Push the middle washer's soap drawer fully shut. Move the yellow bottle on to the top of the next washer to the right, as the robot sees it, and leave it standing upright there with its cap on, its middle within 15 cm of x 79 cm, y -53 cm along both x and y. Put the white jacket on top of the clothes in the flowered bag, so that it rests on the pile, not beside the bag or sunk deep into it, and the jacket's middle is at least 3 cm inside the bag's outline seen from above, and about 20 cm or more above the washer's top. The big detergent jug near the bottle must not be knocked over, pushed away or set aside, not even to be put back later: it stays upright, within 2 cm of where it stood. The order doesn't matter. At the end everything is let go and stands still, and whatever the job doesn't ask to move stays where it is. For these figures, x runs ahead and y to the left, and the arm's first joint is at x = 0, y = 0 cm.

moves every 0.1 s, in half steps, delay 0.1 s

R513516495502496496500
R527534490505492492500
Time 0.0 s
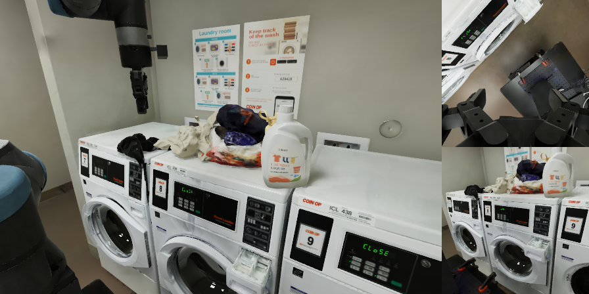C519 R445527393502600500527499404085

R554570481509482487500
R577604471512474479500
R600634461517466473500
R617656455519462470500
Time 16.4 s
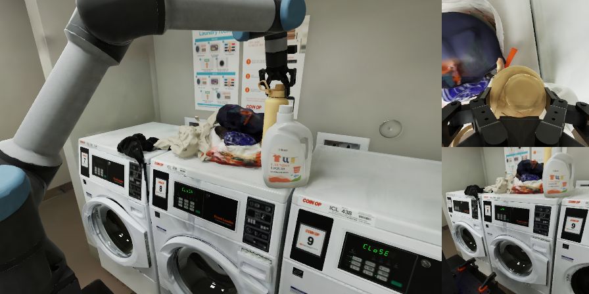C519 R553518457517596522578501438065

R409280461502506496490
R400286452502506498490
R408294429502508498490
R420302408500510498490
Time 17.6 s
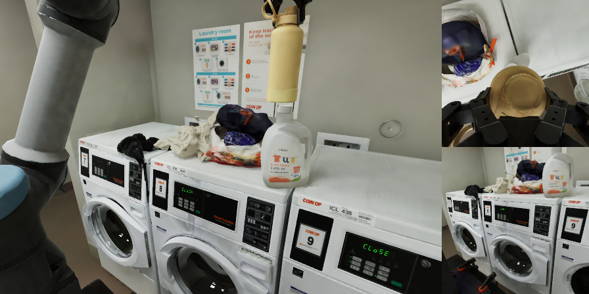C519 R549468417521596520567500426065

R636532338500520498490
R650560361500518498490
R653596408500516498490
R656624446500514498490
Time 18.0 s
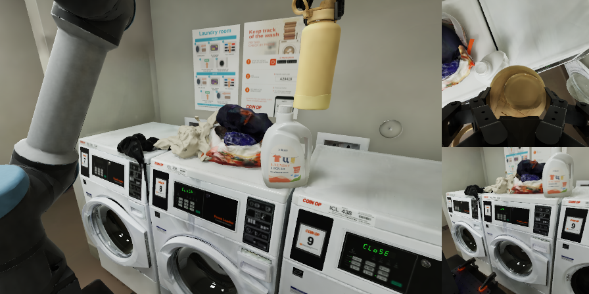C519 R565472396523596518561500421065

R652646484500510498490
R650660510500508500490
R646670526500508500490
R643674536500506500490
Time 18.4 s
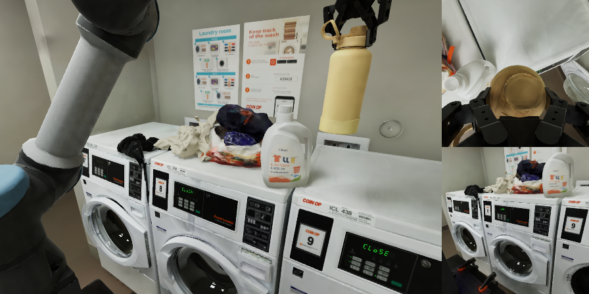C519 R583488393524596516557500418065

R643674542500506498490
R641674543500506498490
R626674544500506498490
R612674543
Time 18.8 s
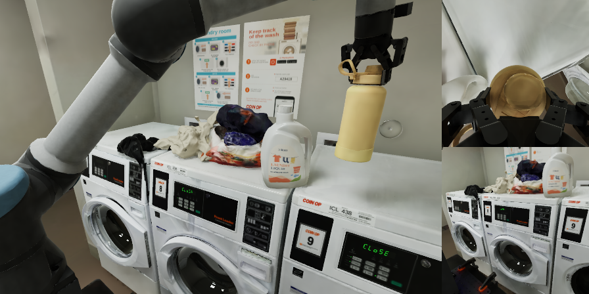C519 R600509397524596516555500416065

R585672538
R561670534
R540660528
R524652522
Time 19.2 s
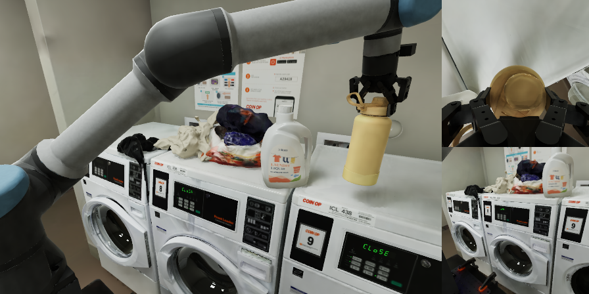C519 R611530401524596515553500415065

R512624517
R507598513
R503566508
R501540506
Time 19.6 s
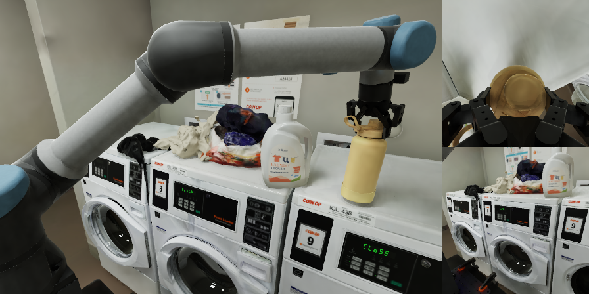C519 R613546403525596515553500415065

R502522504
R500512504
R500510502
R498510502
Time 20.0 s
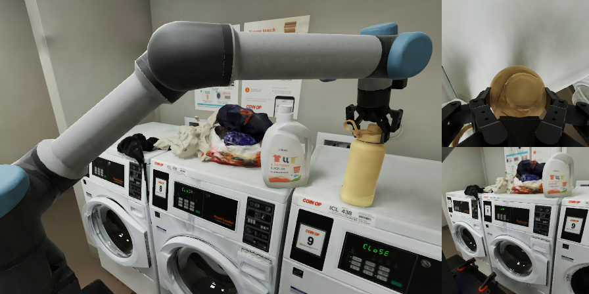C519 R614548403525595515553500415065

R498510502
R498510502
R498510502
R498510502
R498510502
R498510502
R498510502
R498510502500500502520
R498510502500500502520
R498510502500500502520
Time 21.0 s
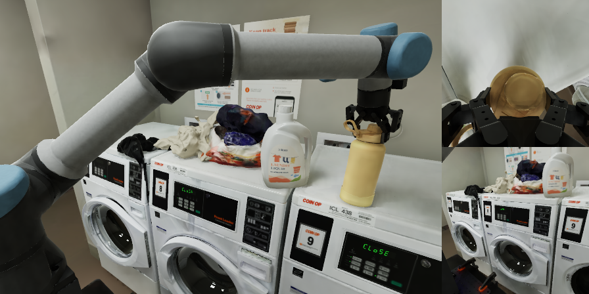C519 R614548404526595516553500415065

R498510502500500502520
R498510502500500502514
R498510502
R498508502
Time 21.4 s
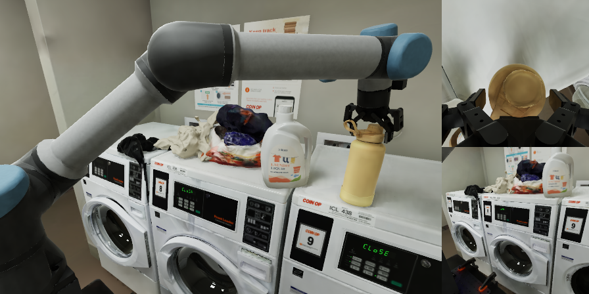C519 R613549403525596515553500415085

R500504502
R500502500
hold
hold
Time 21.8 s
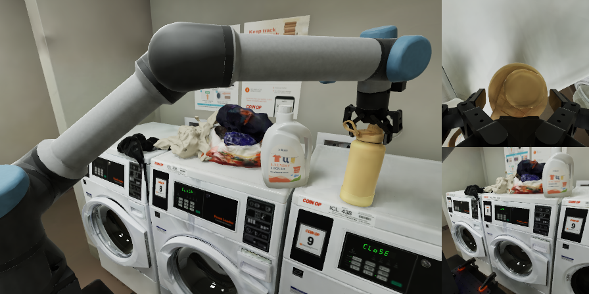C519 R613550404524596515553500415085

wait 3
R496476496
R491456493
R481422488
R473390483
R447370487
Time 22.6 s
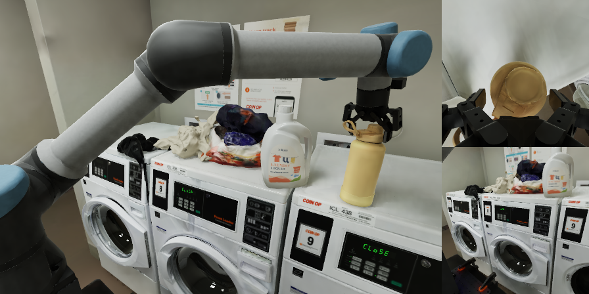C519 R612547403524596515553500415085

R423358491
R383362505
R348372518
R320386531
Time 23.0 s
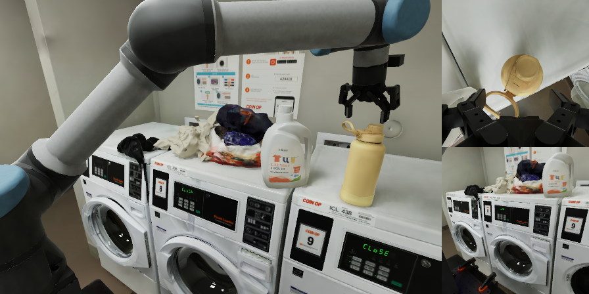C519 R604532402524596515553500415085

R303398542500502500500
R296414555502506500500
R291428565502508502500
R292448579502512504500
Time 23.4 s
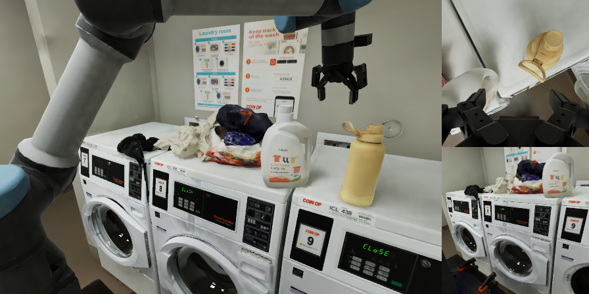C519 R581520407524596516553501415085

R293462591501514506500
R295480603501518508500
R299492612501520510500
R302502616503522510500
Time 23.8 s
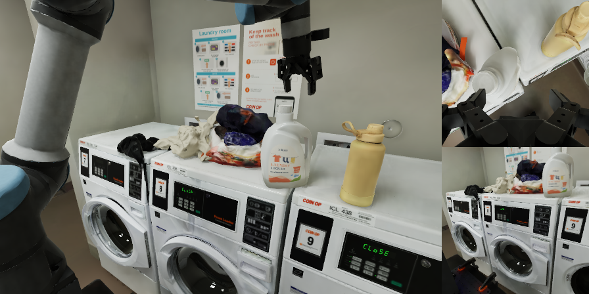C519 R557516418522596515548503412085

R304508620503524512500
R306510622503524512500
R306512622503524512500
R306512622503524512500
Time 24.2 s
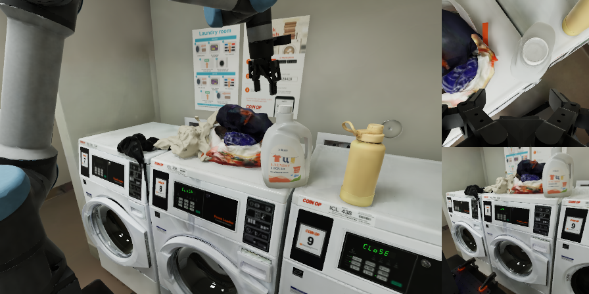C519 R533517433518597514539506408085

R306514622501524512500
R306514622501524512500
R306514622501524512500
R306514622503524512500
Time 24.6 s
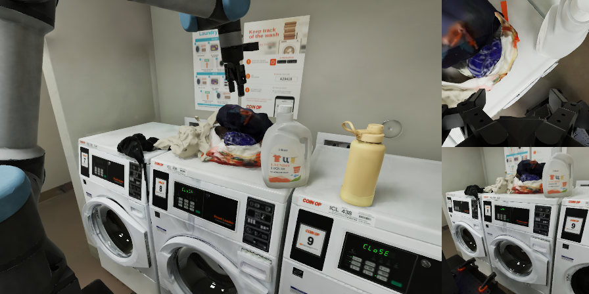C519 R510520448514598513529509405085

R306514622503524512500
R306514622503524512500
R306514622503524512500
R307516625503524512500
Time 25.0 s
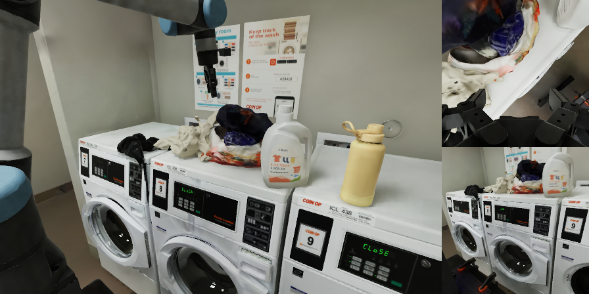C519 R487522464510599513519511402085

R307518625503524512500
R309522627501524512500
R309528627501522512500
R313542627501522512500
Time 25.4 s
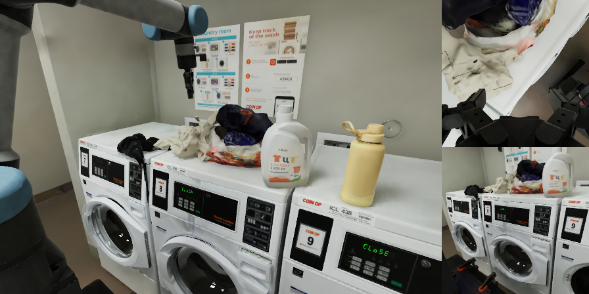C519 R464524479506599513508513401085

R317552627501520510500
R323570626499516510500
R329584627499514508500
R340602624497512506500
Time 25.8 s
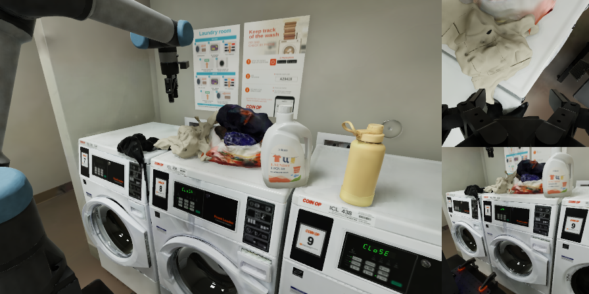C519 R442531494502599513499513401085

R348616622497510506500
R363626614496506504500
R373632609496504502500
R397616589
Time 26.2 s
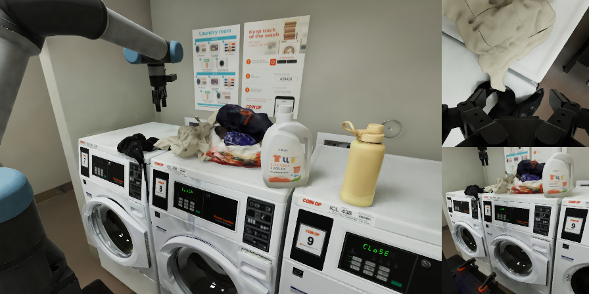C519 R424545508500599511495511401085

R419600573496502500500
R445568549
R467540531
R484520519
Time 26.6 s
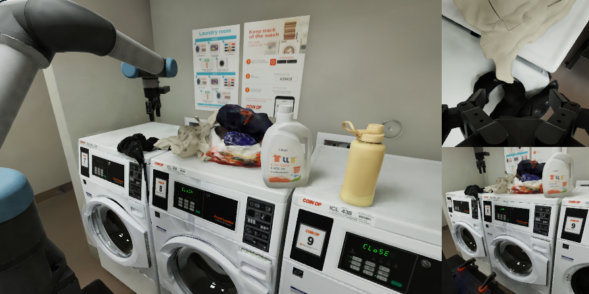C519 R413558517500600509494509401085

R493508511
R497502508
R499498506
R500496504
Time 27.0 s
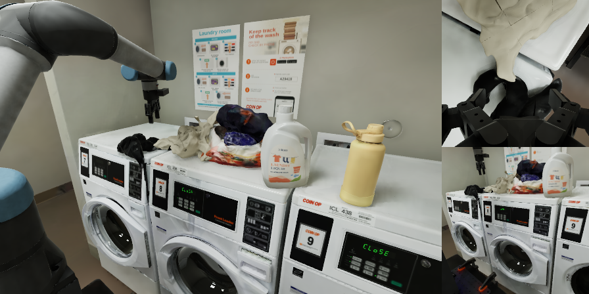C519 R411560519500600509494508401085

R502496502
hold
hold
hold
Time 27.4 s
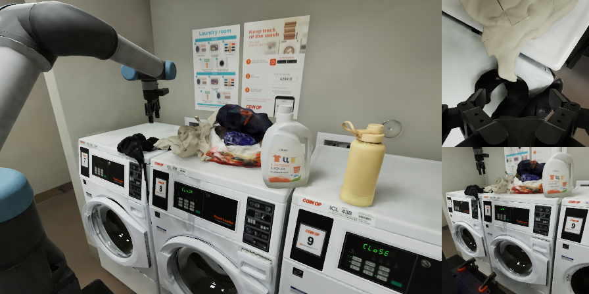C519 R411559519500600509494509401085

hold
R507516509492502501500
R512534517484502502500
R525570536468506503489
R537600552453510504489
R545630558445512505483
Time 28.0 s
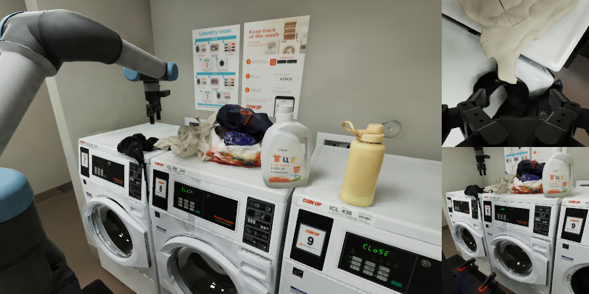C519 R413563522500600503493503400084

R549648561439512506483
R537646538453510506493
R525638512466506503494
R513618493480504502500
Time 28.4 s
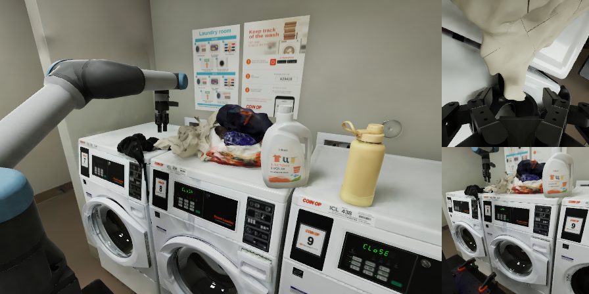C519 R418579529497598481489481403068

R505598484490502501500
R503566486
R503544488
R503524492
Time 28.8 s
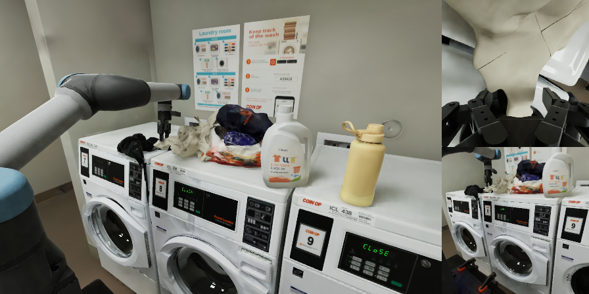C519 R419591528496597475488475404067

R503510494
hold
hold
R502496498
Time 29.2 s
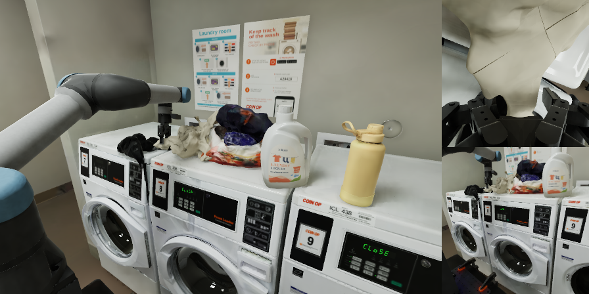C519 R419593528496597474488474404067

R500496500
hold
hold
hold
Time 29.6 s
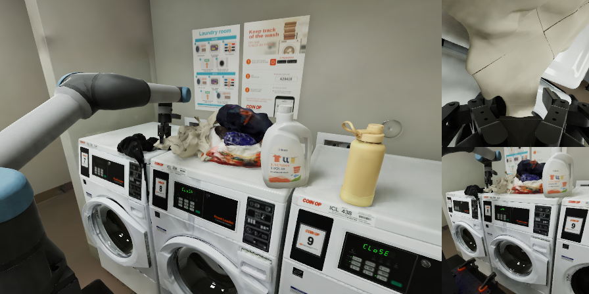C519 R419593527496597474488474404067

hold
R500498500500500500489
R500498500500500500489
R500498502500500500482
R500498502500500500483
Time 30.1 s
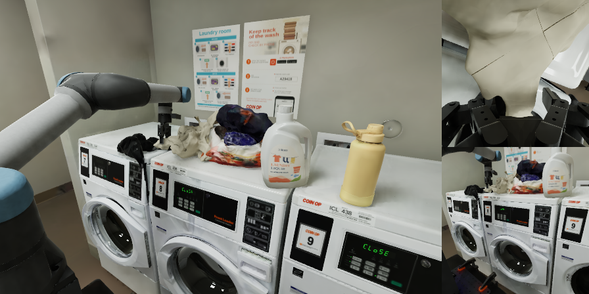C519 R419593527496597474488474404062

R502500502500500500489
R500502500500500500489
R500506500500500500494
R500506498498500500494
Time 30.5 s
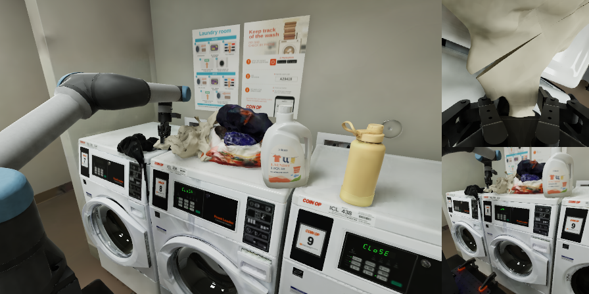C519 R419592528496597475488474404048

R500506498498500500495
R500506498
R500506498498500500495
R502504498500500500495
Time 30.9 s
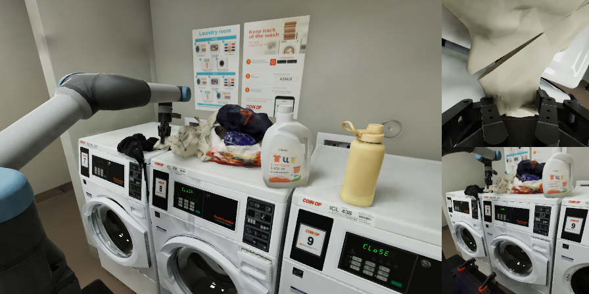C519 R419592528496597474488474404043

hold
hold
R502500500500500500495
hold
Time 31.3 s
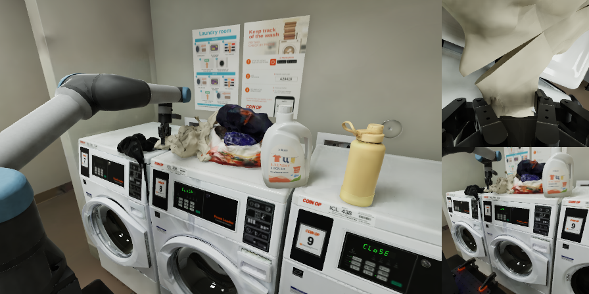C519 R419593527496596474488474404039

R502496500500500500493
R502496500
R502496500
hold
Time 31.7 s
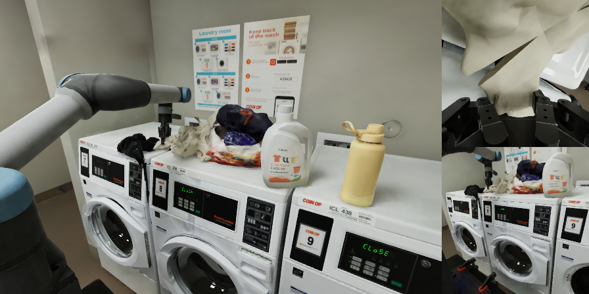C519 R419593527496596474488474404033

hold
hold
R500498502500500500494
R500498500500500500494
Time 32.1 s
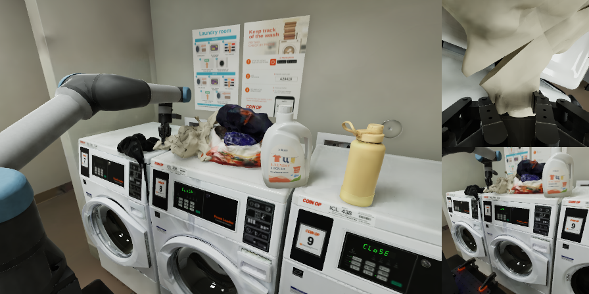C519 R420593527496596474488474404032

R500498500500500500491
R500502500500500500492
R500502500500500500495
R500502500500500500495
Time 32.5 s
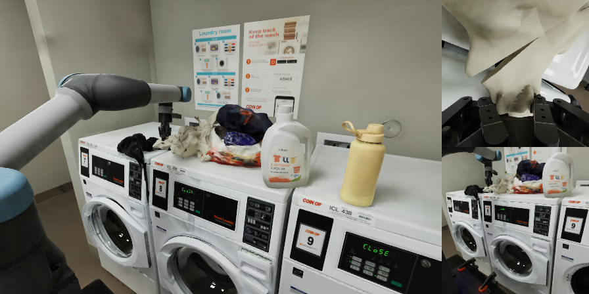C519 R420593527496596474488474404025

hold
hold
R500502500500500500495
hold
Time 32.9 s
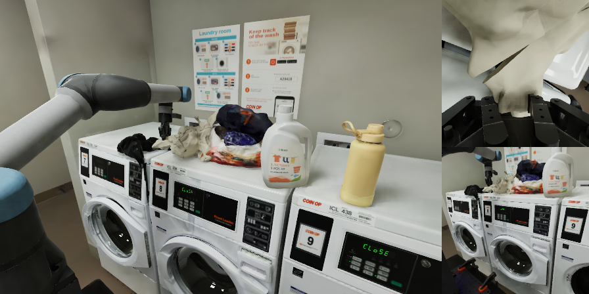C519 R420593527496596474488474404021

R502502500500500500494
hold
R502502498500500500495
hold
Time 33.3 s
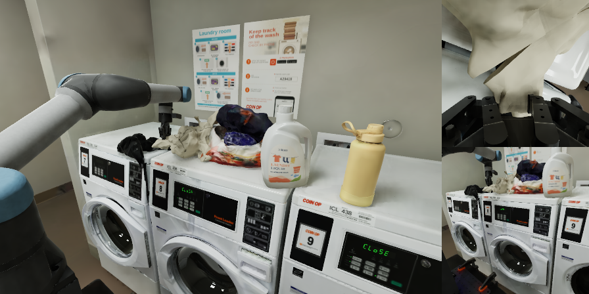C519 R420593528496597474487474404016

R500502498500500500490
R500500498500500500490
R500498500500500500487
R500496500500500500487
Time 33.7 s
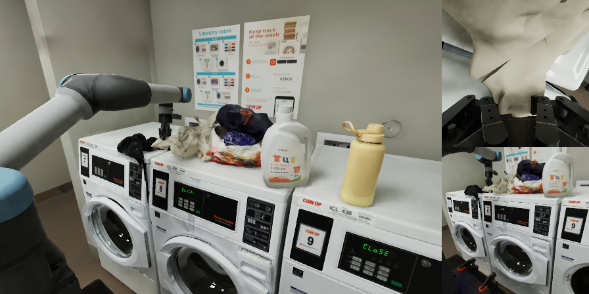C519 R420594527496596474488474404011

R502476500506500499490
R504458500510500499492
R506428499516500498494
R508404499522500496500
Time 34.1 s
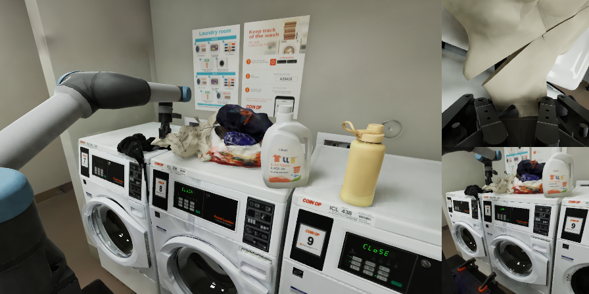C519 R420592527497597476487475404001

R510388497526500496500
R510376497528500497500
R508384497526500496500
R508396497524500496500
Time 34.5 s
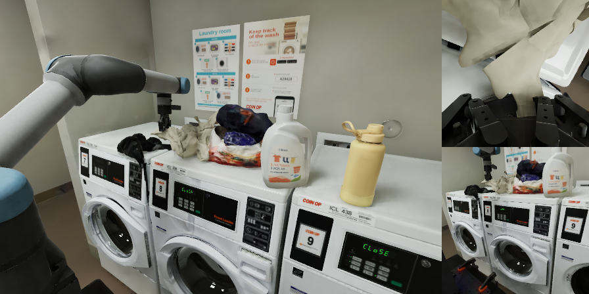C519 R421579527498599485487485402000

R504426498518500498500
R502452498512500499500
R500472500508500501500
R500484500
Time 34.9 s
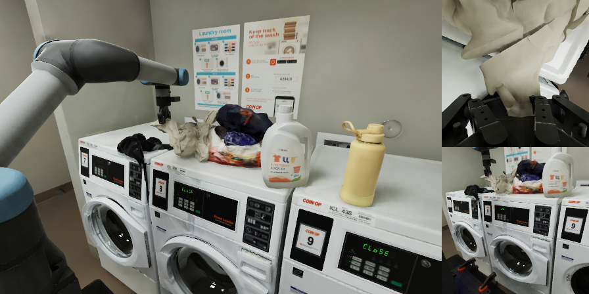C519 R422569526499600493487493401000

R498492500
R498494502
hold
hold
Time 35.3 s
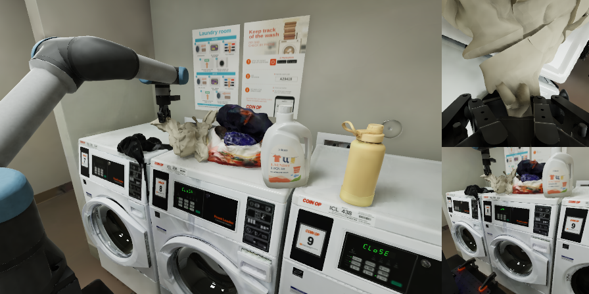C519 R422568526499600495487495401000

hold
hold
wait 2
R506480501502500498500
R514462499506502497500
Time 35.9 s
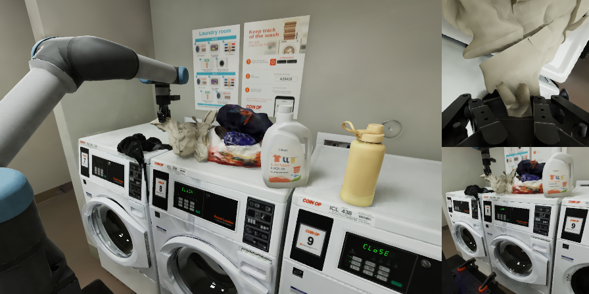C519 R422568527499600495487495401000

R526420498515502495500
R540382498522504496500
R553346497529504495500
R561322494535504493500
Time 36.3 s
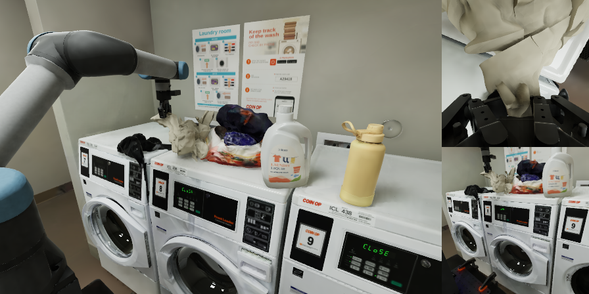C519 R425560527500600500486500401000

R567306490537504493500
R571298489539504492500
R576294483537504491500
R578294479537504491500
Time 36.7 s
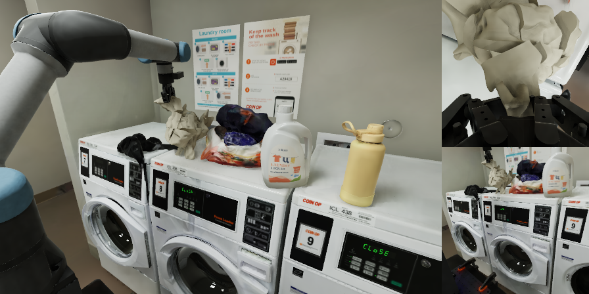C519 R432537526503599515485515402000

R583294474535506489500
R585294470535506489500
R590292466535506487500
R592292464535506487500
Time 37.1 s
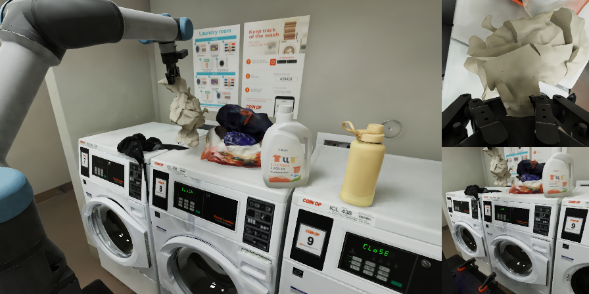C519 R442513523507595529484530406000

R594292463535508487500
R594292461533508487500
R590298462533508489500
R586306462531506489500
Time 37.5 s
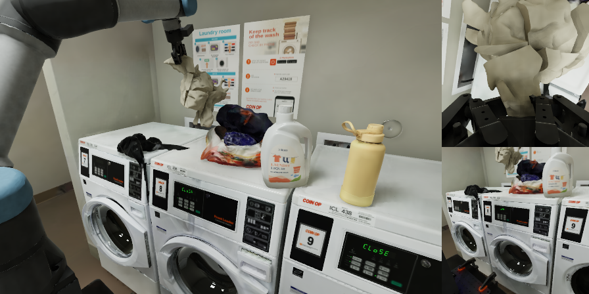C519 R453489519513590542483544412000

R571336467527506490500
R559364471521504492500
R540406480515504493500
R525440488509502495500
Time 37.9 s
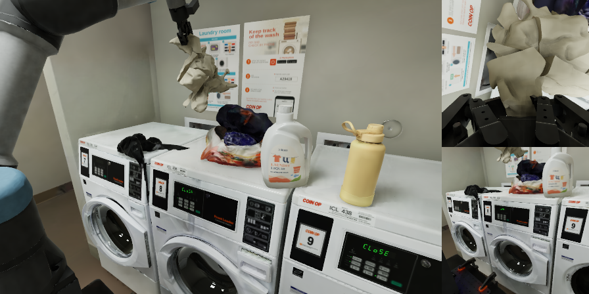C519 R462469515517584551483554418000

R515466493506502497500
R508482497
R504490498
R502492498
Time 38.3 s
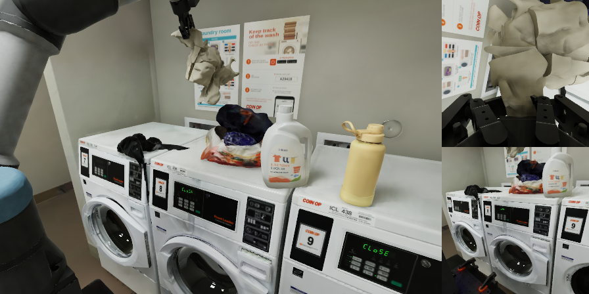C519 R464463514519582554483556419000

R502496498
hold
hold
hold
